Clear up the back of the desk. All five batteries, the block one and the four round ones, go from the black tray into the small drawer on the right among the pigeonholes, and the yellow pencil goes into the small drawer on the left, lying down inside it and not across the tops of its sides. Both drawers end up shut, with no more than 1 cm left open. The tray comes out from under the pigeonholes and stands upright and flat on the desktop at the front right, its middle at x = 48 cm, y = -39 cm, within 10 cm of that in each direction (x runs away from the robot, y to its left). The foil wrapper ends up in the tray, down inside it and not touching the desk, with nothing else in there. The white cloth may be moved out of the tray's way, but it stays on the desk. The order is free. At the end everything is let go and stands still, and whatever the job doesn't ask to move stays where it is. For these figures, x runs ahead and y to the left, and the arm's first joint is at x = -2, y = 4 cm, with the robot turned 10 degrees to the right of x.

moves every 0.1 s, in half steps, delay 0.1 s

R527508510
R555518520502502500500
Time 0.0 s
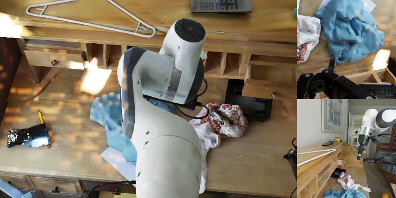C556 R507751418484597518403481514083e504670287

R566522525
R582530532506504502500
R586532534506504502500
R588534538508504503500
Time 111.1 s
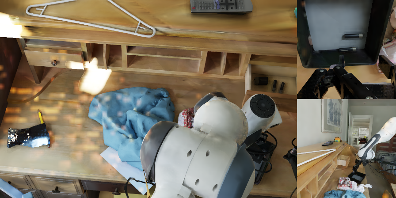C556 R579817418505597525411493546057e521681331

R528542526499502492500
R526534528500502494500
R524530526502502494500
R522526526502502494500
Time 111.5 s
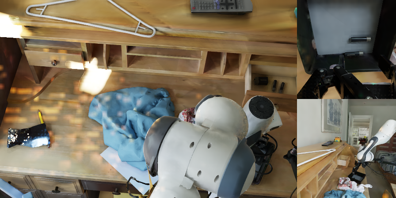C556 R581822418507597523412496547057e522684336

R520524525
R518524525
R518522525
R514518525
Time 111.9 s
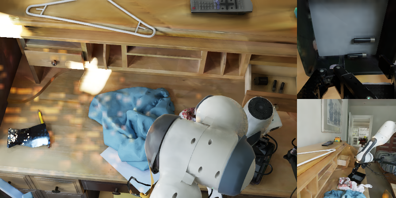C556 R583825418509597522412497547057e523686338

R514514523
R512510523
R512508523
R512506523
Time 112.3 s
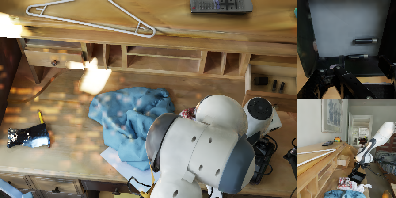C556 R583826418509597521412498547057e523686339

R512506523
R511506519
R507506513
R504504506
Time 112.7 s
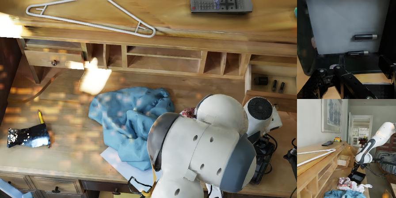C556 R584826421510597523412497548057e524687340

hold
hold
R500496498
R500496498
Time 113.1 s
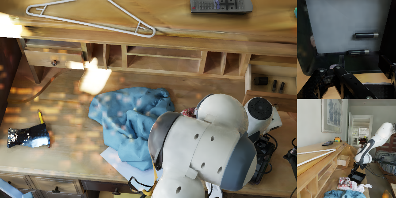C556 R584827422510597524412497548057e525688341

R498496498
R498496498
R498498498
R498498498
R498498498
R498498498
R498498498
R498498498
R498498498
R498498498
R498498498
R498498498
R498514502498496500500
R498530506498490500500
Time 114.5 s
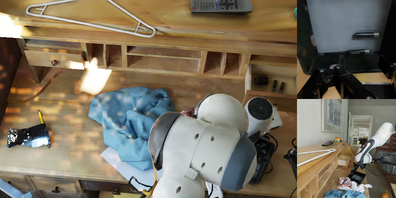C556 R585827422510597524412498547057e525688341

R498532506498492500500
R501544508
R507548513
R511548517
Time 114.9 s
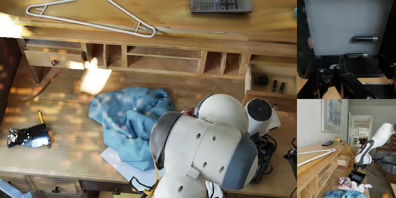C556 R583830421508597523410497544057e526689342

R513542517
R515538517
R515534517
R513534517
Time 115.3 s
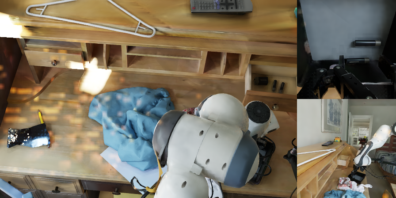C556 R583834422508597523410497544057e527692344

R513532517
R511532517
R511530517
R511526515
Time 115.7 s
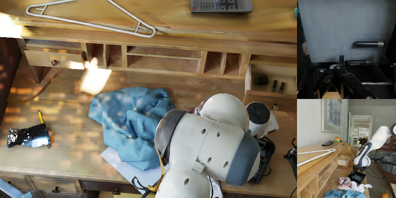C556 R584836423508597523410497544057e528693345

R511522513
R509518513
R509516511
R509516511
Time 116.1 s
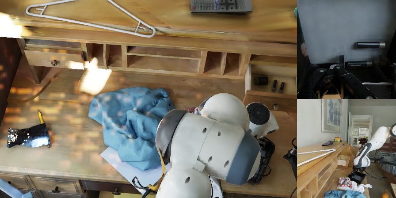C556 R584837423509597523410497544057e529694346

R507516509
R506512506
R504508504
R502506502
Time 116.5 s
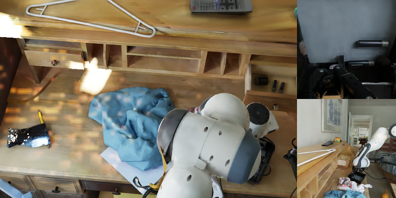C556 R585838424509597523410498544057e529695347

R500506498
R498506498
R498506498500500500460
R498508498500500500460
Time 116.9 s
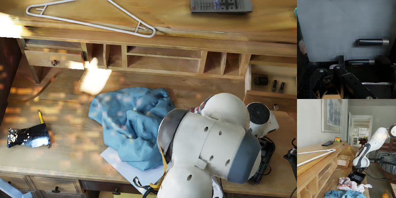C556 R585838425509597524410498544056e530696348

R500510496498498500460
R498510494498498500460
R498510494498500500460
R498510494498500500460
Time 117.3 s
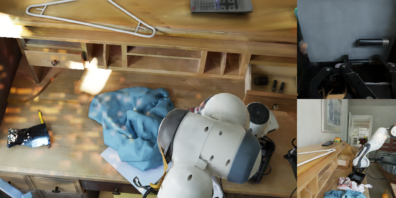C556 R585838425510597524410498544043e530696348

R498510494498500500460
R498510494
R498510494
R498510494
R498510494
R498510494
R498510494
R498510494
R493466487
R489422479
R483376479
R471336478496498500490
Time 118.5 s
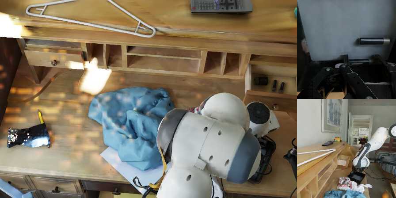C556 R586836425511596524410499543043e528694346

R464358475
R453352477498502502490
R452354475498502500490
R457342477498504498490
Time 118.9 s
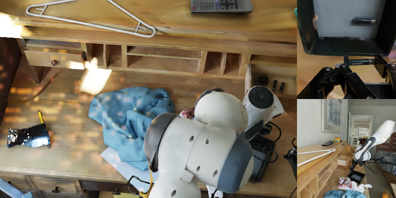C556 R586817427513596525409501541043e522685338

R461332481500504498490
R473326486504502496490
R485328489506502494490
R502336498509500489490
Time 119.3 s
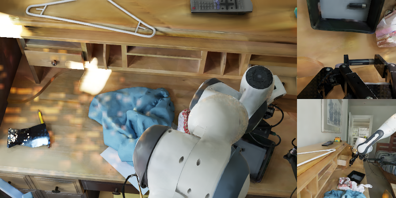C556 R584794430517595527408505539043e517678326

R517342509511500483490
R532378524514502475490
R542412533514504471490
R540444533514506473490
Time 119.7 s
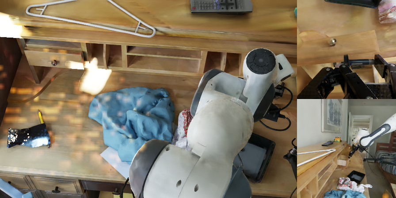C556 R588772434526590535408512537043e516674317

R543486539512504477490
R551516548509504481490
R560536556509504481490
R551532546505504486490
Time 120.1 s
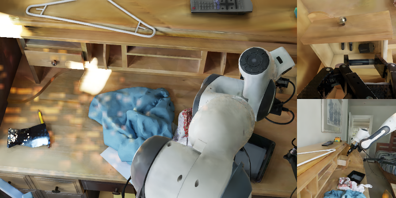C556 R594769440536584541410521538043e517675320

R549540545505504488490
R551542546503504492490
R555548548505504492490
R545538539502504496490
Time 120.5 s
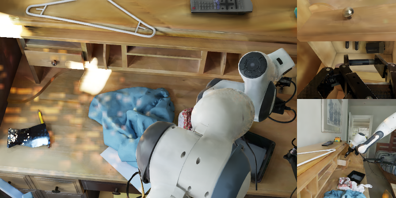C556 R601777447541581543411525538043e519680330

R543542541
R537538539502500498490
R535532538
R534528532
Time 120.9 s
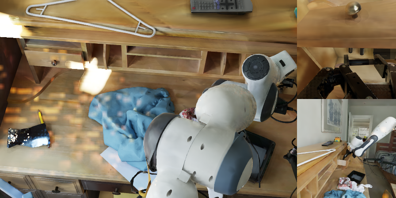C556 R606785452542580543412526538043e522686339

R524514524
R521508521
R515504519
R513502517
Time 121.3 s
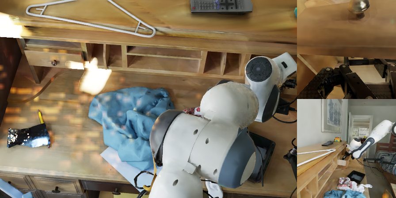C556 R610791455543580543412527538043e525691344

R513500515
R513500513
R513500513
R511500513
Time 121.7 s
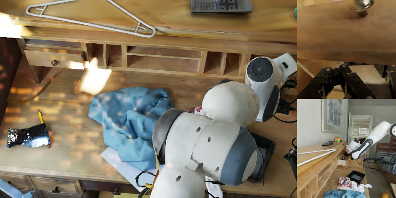C556 R611793457543580543412527538043e527693346

R509498511
R506494506
R504494502
R502494500
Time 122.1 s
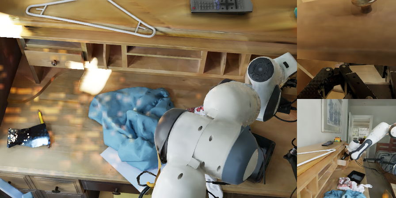C556 R613794459543579544412527539043e528694347

R500494500
R500494498
R500494498
R500494498
R500494498
R500494500
R498496500
R498496500
hold
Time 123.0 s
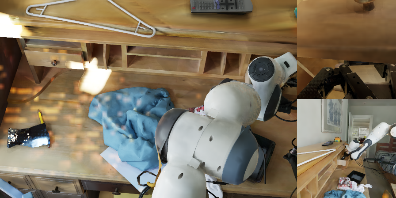C556 R613793459543579544412527539043e528694347

hold
hold
hold
hold
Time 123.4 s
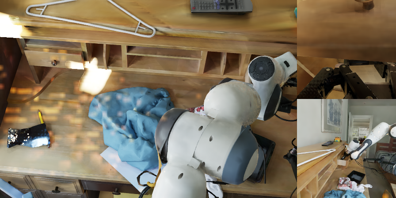C556 R613793459543579543412527539043e528694347

hold
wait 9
R498502498500500498514
R498502498500500498512
R498502498500500498512
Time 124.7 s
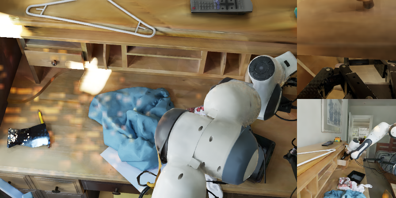C556 R613793459543579543412526539046e528694347

R498500498500500498506
hold
hold
hold
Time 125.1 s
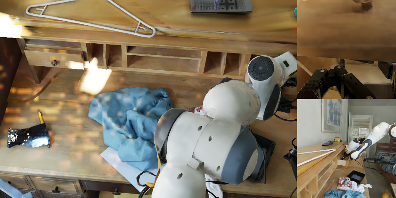C556 R613793459543579543412527538056e527694347

hold
hold
hold
hold
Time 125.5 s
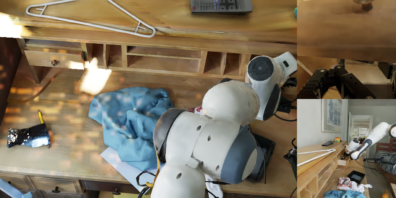C556 R613793459543579543412527538056e527694347

R483472483500498500500
R464444467
R433420447494486502500
R408406432488478503500
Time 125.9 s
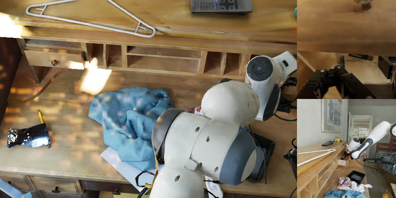C556 R611789457543579544412528537056e526691344

R397410423480466505500
R397416421474458506500
R413428430470452506500
R432440439470452506500
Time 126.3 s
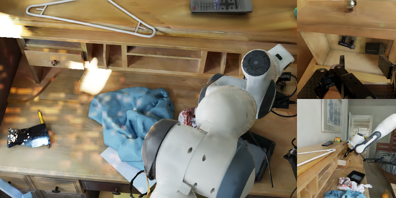C556 R598776449536582544407529522056e521681330

R450462444470450504500
R459480449470450502500
R462510441470450502500
R460530435472450500500
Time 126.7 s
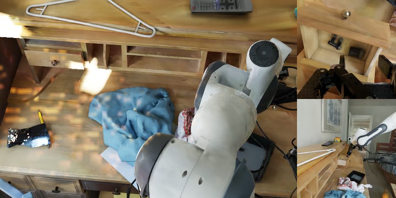C556 R590770441526589538405530495056e518676320

R456548433476452500471
R454558433478456501471
R458554439482462501474
R458560447482464499483
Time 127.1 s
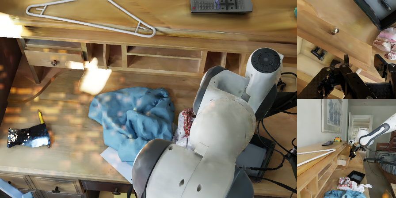C556 R585777431519593531409529471038e517674316

R457564453484464499493
R457568459484464499500
R464576467484464497500
R474580476486462497500
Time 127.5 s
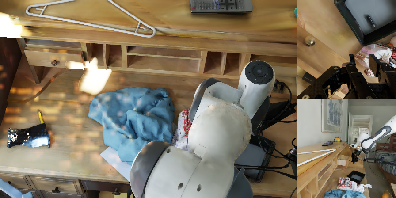C556 R578788423515596525415525453026e516674316

R485576487488464495500
R497584492486462497500
R504592494486460497500
R508580499488466497500
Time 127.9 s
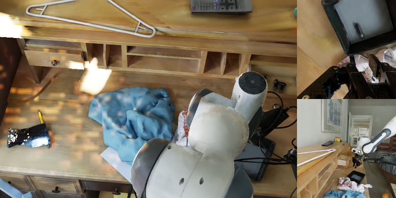C556 R574799418512597520425522437026e517675318

R514584501490466499500
R514582503490468499500
R516580505490468501500
R515566509494476502500
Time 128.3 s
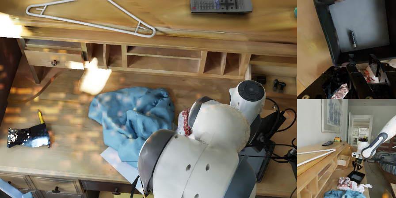C556 R574811414510598514437518425026e520678324

R515556517496482502500
R516548523500488502500
R516542527500490502500
R516538527502492502500
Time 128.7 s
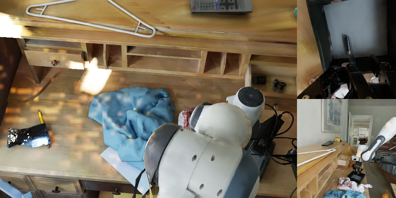C556 R574819413509599511443515419026e523680328

R514534527502494502500
R514530527
R512528527502496502500
R512528527
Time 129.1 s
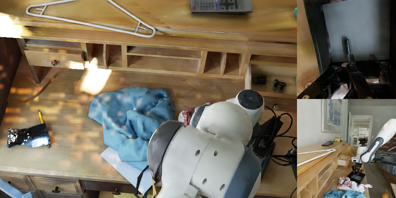C556 R575823413509599511445514418026e524682331

R512526527502494502500
R512522527
R512516525
R512512525
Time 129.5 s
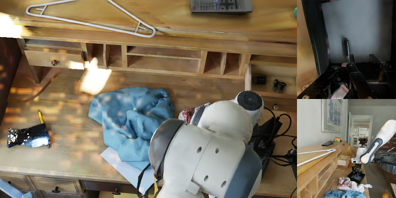C556 R575825413509599510446513417026e525683333

R512510525
R512508525
R512508525
R511508521
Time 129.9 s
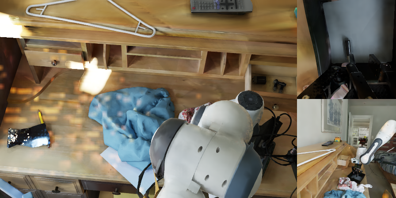C556 R575825414509599511447514416026e525683333

R507508515
R503506508
hold
hold
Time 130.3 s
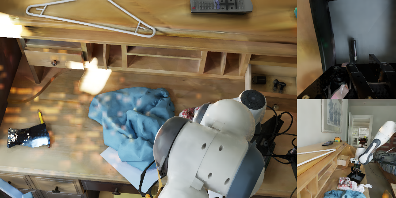C556 R576827416508599512447514416026e527685335

R498496498
R498496496
R498496496
R498496496
R498496496
R498496496
R498496496
R498496496
R498496496
R498496496
R498496496
R498498496
R498498496
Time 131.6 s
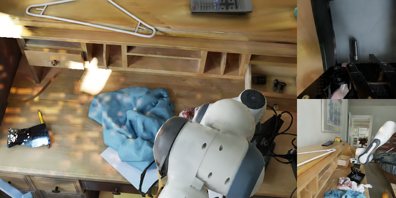C556 R576826416508599512447514416026e527685335

hold
hold
hold
hold
